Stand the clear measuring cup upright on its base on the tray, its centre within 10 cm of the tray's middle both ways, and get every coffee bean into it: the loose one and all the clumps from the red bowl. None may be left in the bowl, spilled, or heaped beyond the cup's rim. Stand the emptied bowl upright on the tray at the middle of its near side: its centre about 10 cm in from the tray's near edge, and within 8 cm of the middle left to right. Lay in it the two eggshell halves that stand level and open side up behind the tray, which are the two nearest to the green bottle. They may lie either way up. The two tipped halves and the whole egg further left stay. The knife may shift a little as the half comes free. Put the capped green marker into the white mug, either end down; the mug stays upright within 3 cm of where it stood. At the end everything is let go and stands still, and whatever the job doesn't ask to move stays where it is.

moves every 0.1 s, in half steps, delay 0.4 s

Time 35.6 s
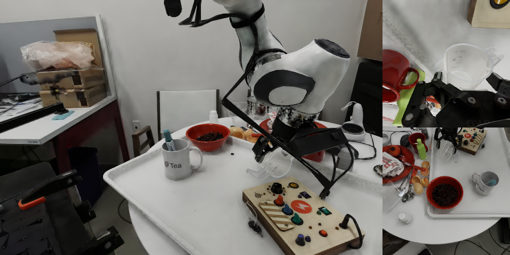C523 R553584392486592537406499467084e484450324

R508502503
R508500503
R505500502
hold
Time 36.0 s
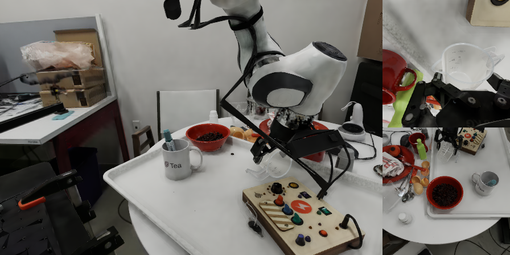C523 R552586392486592537406499467084e484450324

hold
hold
hold
hold
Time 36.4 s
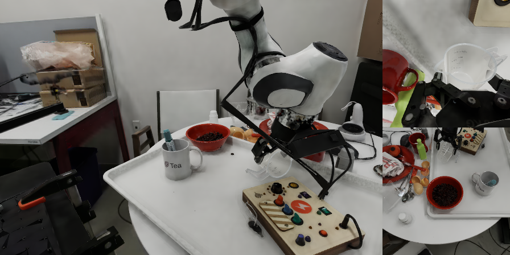C523 R553586393486592537406499467084e484451324

hold
R499500498501500502460
R499500498500500500460
R499498498500500500460
R499498498500500500460
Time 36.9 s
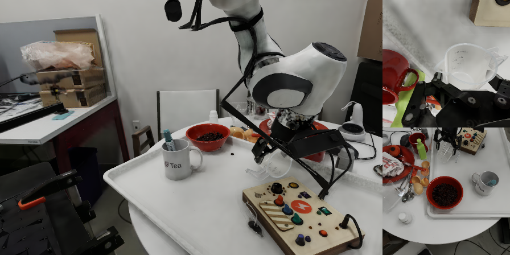C523 R553586393487592537406500467084e484451324

R499498498500500500460
R499498498500500500460
R496476497
R494454496
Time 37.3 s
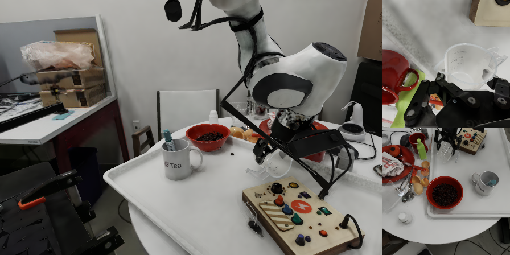C523 R553586393487592537406500467074e484451324

R494414496
R491380495
R488372493
R481378491498498505490
R474414488499498507490
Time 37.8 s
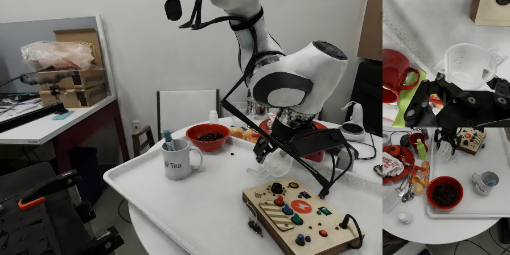C523 R555583393488592538405501468074e483448324

R472452482496496506490
R473478480496496506490
R475492479496498506490
R478492482496498506490
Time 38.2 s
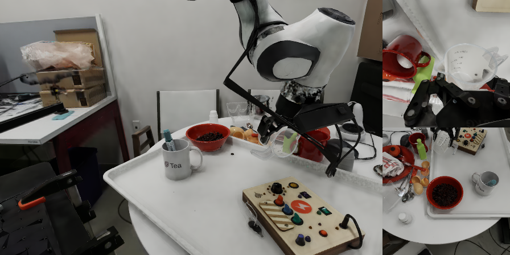C523 R557567395489592539405502468074e481440323

R482490484498498505490
R485486487
R490486489
R493490494
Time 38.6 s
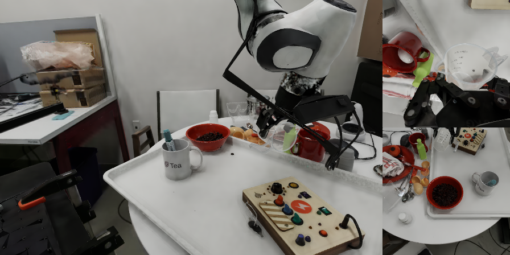C523 R555566394488592538405501468074e480437322

R496494497
hold
R499504503
R502504504
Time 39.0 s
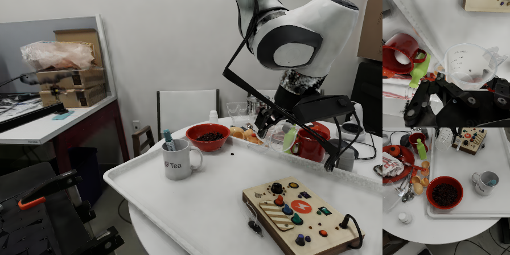C523 R554564393486592538405499468074e479436322

R503504505
R504502505
R504502505
R504502505
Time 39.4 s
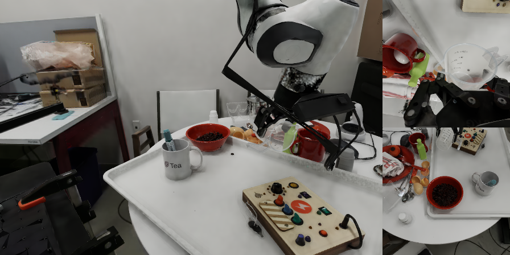C523 R553564392486592537406499467074e479435321

R504502505
R504502505
R498506501491498495490
R492508497482498491490
R482510495466498485490
R473512490457498478490
R468510489449498476490
R465504486448498474490
R467500482448498474490
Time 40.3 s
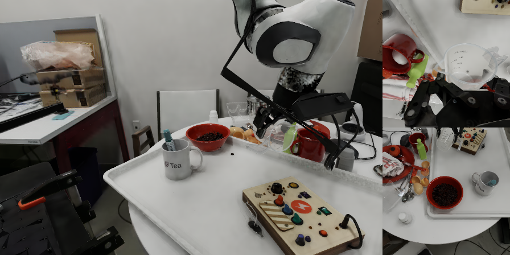C523 R552565392487594531406498466074e477434325

R471498476450498473490
R473500475450498473490
R474500473449498476490
R475502476449498476490
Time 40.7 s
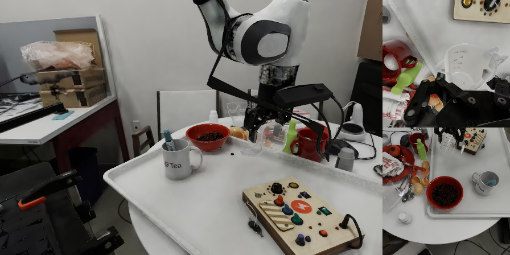C523 R547568392497600505407499464074e469433336

R482506480449496476490
R486510484449496476490
R493512490446496475490
R497512495446496475490
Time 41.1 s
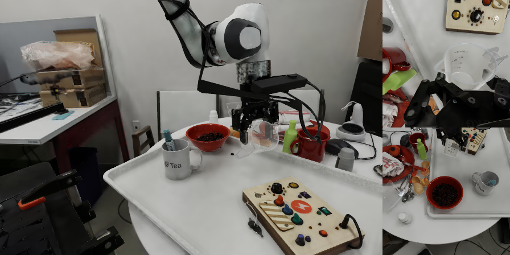C523 R542569389509597479408500462074e459433348

R500512500447496472490
R496512502447496472490
R494512501447494472490
R491512500447494472490
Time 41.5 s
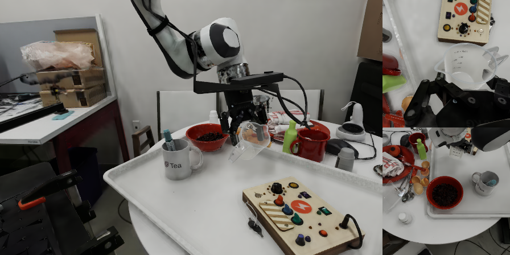C523 R537570386519587455408499460074e450438357

R491512500448494474490
R497526504457494478490
R503538507467494482490
R508544507478496486490
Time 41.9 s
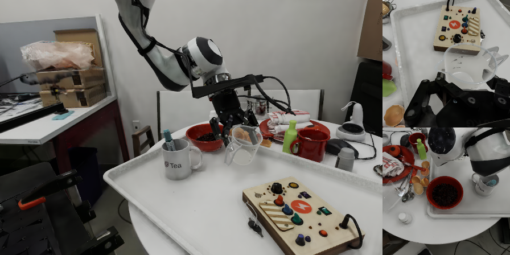C523 R533571384529570434409499458074e443449365

R512532507486498489490
R515526508492498493490
R514520511496498495490
R510518511
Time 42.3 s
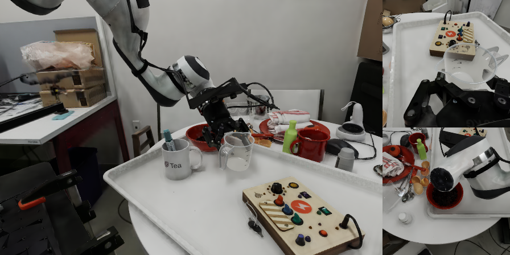C523 R530576383536554424410498457074e439461370

R509518509
R508520507
R505522506
R505524506
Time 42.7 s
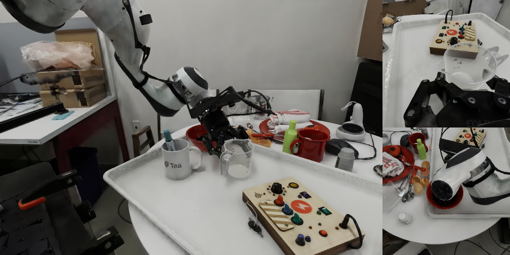C523 R531580383538551422410499456074e440468370

R503518507
R502514508
R502512508
R502512508
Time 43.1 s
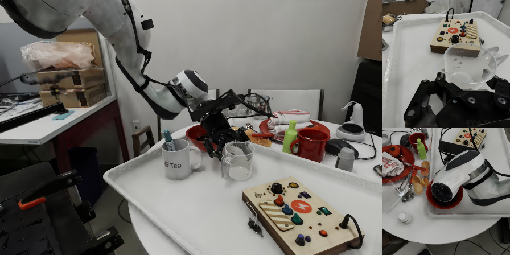C523 R531582383538550422410499456074e440470370

R501512506
R501512506
R501512506
R501512506
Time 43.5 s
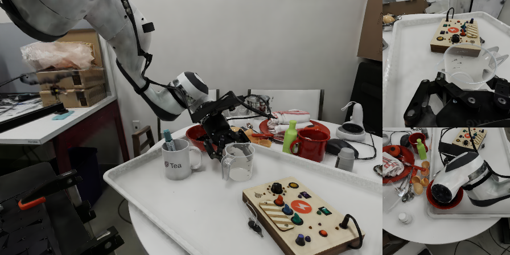C523 R531582383538549422410499456074e440472370

R500512504
R499510503
R497510504
R497510504
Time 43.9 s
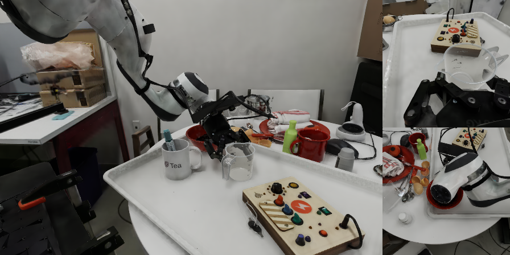C523 R532582384538549422410499456074e440473370

R497510504
R497510504
R496510502
R496510502
R496508502503500501514
R497504499503500501510
R497502499503500501510
R498494496
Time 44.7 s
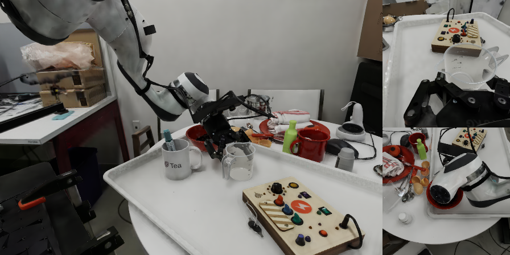C523 R532582384538549421410500456074e441473370

R491470519
R483450543
R473436564
R463426573
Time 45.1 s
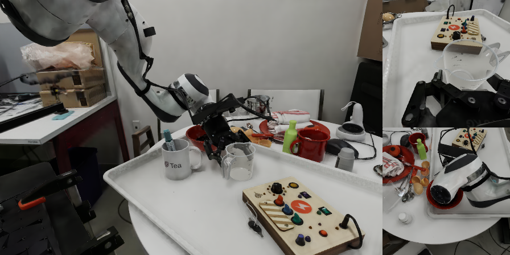C523 R532585384538550422410500456084e441474370

R462428569
R462422555500504504500
R465418543506506508500
R471404518518512514500
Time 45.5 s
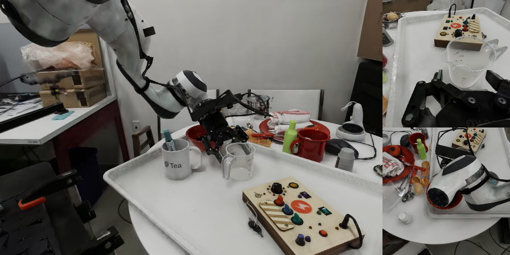C523 R530581392539552424410501455084e440474370

R471386498527518520500
R469378490537522522500
R464380490544524523500
R442412508545526516460
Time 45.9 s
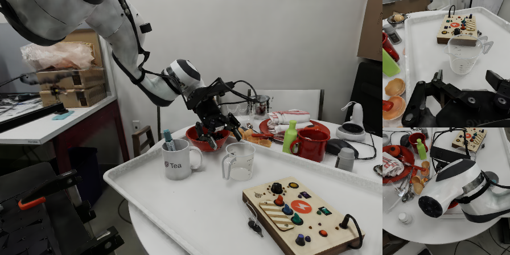C523 R526574402537555426410504457084e439470370

R419444525543528506460
R422470517529520502460
R414490525526520494461
R416500533526522490470
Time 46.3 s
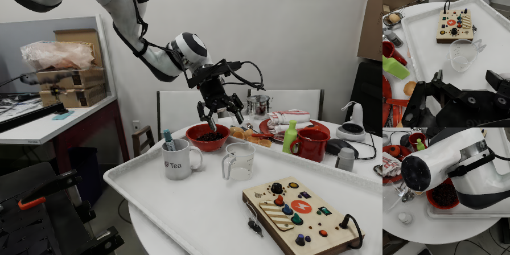C523 R526560405525572436405506469081e440455368

R428496525520520491479
R426492530524522489488
R427490537527524487500
R435486526523522492500
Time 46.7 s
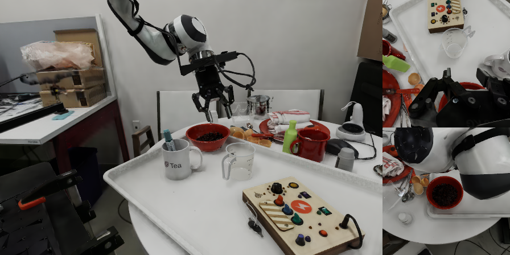C523 R518560413520583447402512482044e439445366

R430486531524522491500
R427488537526524490500
R435488526522520490500
R430488529524522489500
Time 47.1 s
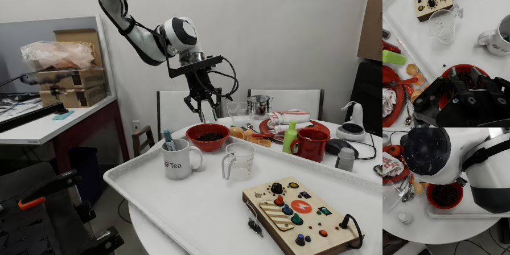C523 R511562423521588457402521495032e435443367

R428490534525524488500
R436488524522520490500
R437488521520520491500
R443488516518518491500
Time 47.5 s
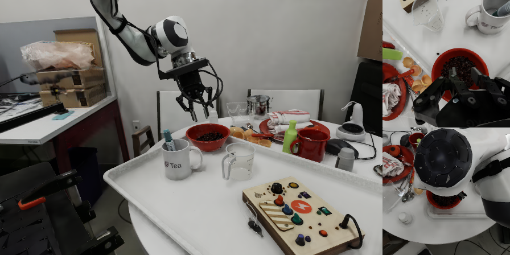C523 R504564432523592467404527509032e431442368

R449486513516516492500
R454484506514514493500
R464482495508510494500
R468482489506508495500
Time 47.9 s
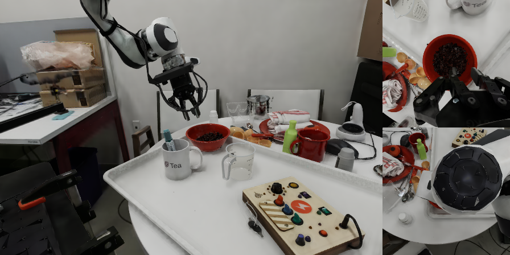C523 R497566441525594477408530524032e427441368

R473482486505506496500
R473482486505506496500
R473482486503506496500
R473482486503506496500
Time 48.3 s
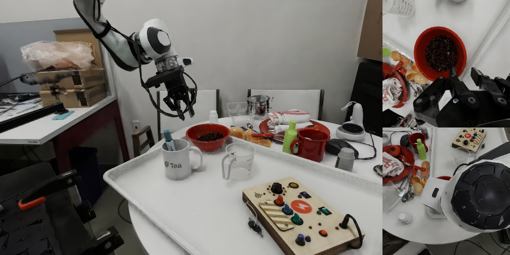C523 R493567446527595483410531532032e425441369

R473482486503504496500
R476484482503504496500
R481484478
R485484474
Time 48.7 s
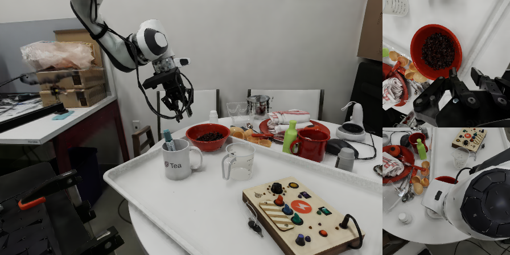C523 R491567448528595486412531536032e423441369

R487482473
R489482472
R486482471
R486484471
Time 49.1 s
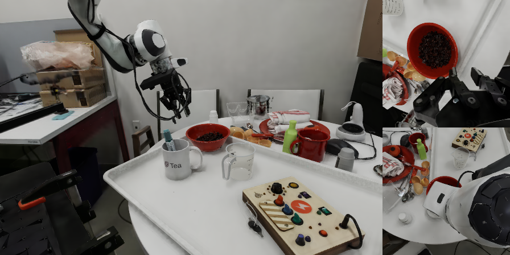C523 R490567449528595488413531539032e422441369

R486490471
R492498473
R496506478
R502508486
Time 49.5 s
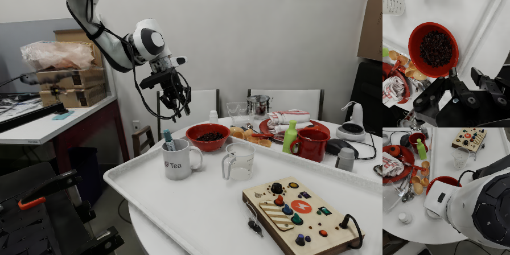C523 R489565449529595488413532539032e421439369

R505506496
R504504503
R503502507
R503502507
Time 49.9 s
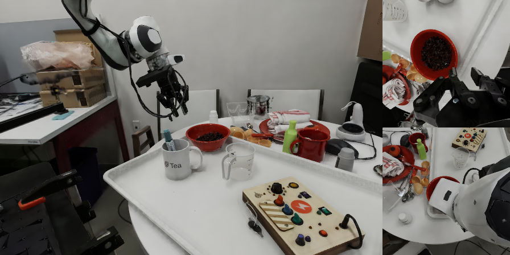C523 R488564445528595487413531539032e420437368

R503502507
R503502505
R503502505
R503502505
R503502505
R503502505
R504502503
R503504501
R503504501
R503504501
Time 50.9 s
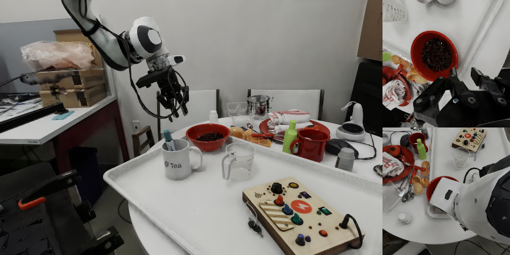C523 R488564446529595487413531539032e420437368

R502504499
hold
hold
hold
hold
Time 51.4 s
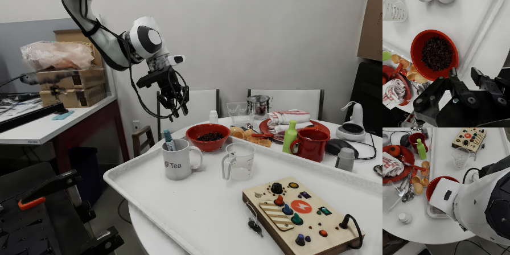C523 R488565446529595487413532539032e420437368

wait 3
R508518489
R517536481
R526562476
R532582478
R525572488
R521560497
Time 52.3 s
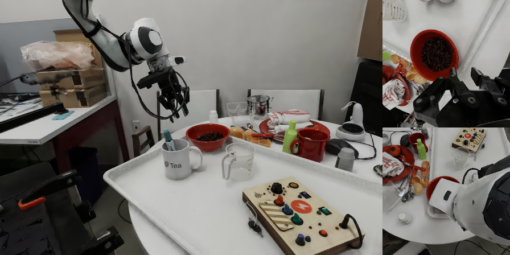C523 R489566445529595486413532538032e421439368

R516546506
R511532510
R511526508
R509518509
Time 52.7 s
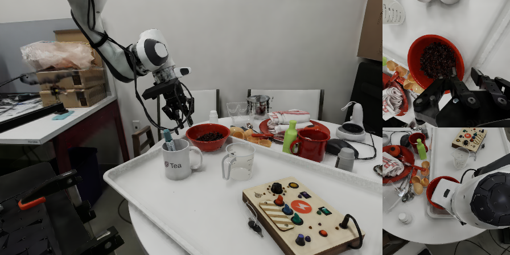C523 R493577440528595485413532538032e424443370

R506512508
R504506509
R504504509
R502504508
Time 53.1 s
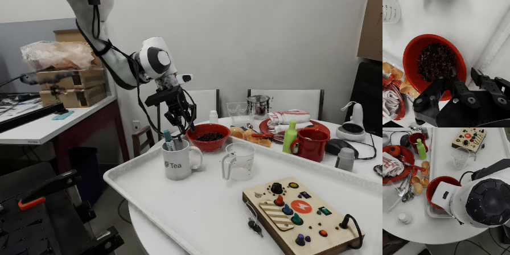C523 R494581440528595485413532538032e425447371

R503504507
R503504505502500499468
R501504502502500499468
R501502502502500499471
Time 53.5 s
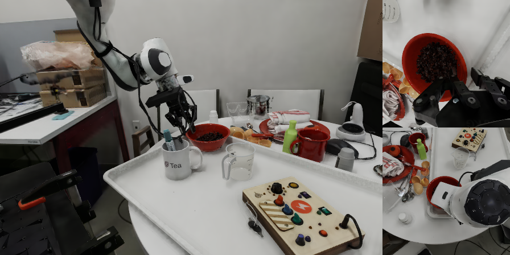C523 R494581441529595485413532538032e425447371

R500500500500500500481
R500498500500500500490
hold
R498476496
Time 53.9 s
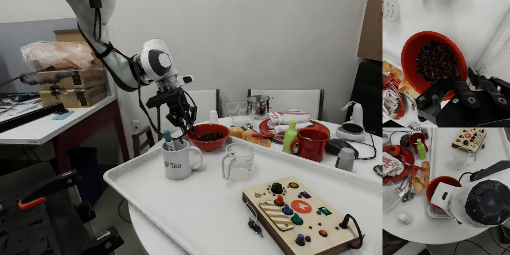C523 R495582442529595486413532538011e425448371

R497456495
R496428491
R494402487
R492384484
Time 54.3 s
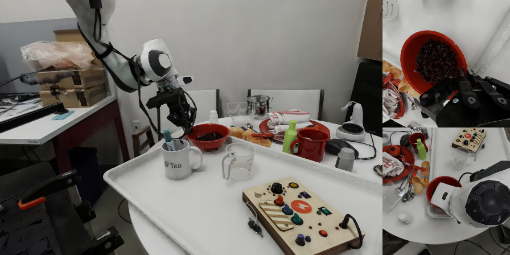C523 R495582442529595487413532538004e425447371

R490376478
R488382475494502501496
R488392475494500501496
R489422472491500500496
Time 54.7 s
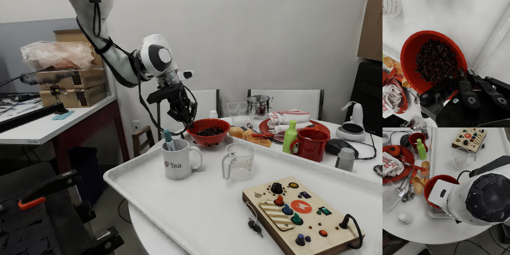C523 R496574444530595489413531539004e425443370

R490450469491500500496
R492470468491500500496
R492482468492498497496
R493482470492498497496
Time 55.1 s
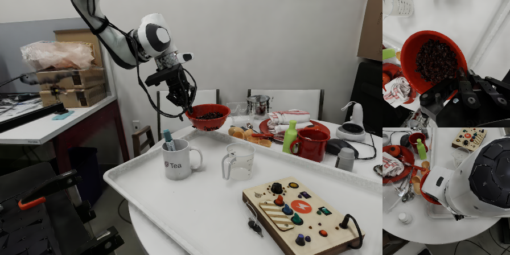C523 R496560446529595490413530539004e424436367

R494480474492498497496
R494480478
R495482485
R496488491
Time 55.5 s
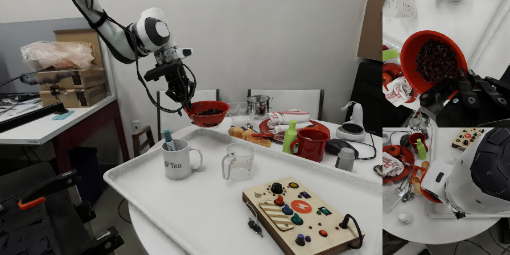C523 R495559444528595488413531539004e423433366

R498494496
hold
R501504502
R502506504
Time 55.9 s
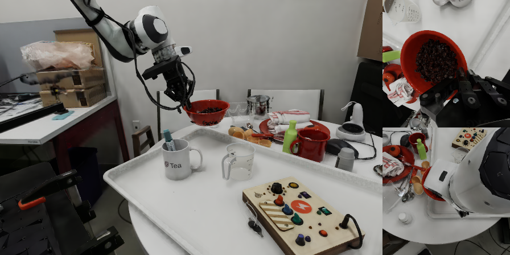C523 R494556442529595486413532537004e422432365

R502504504
R503504505
R503504505
R503504505
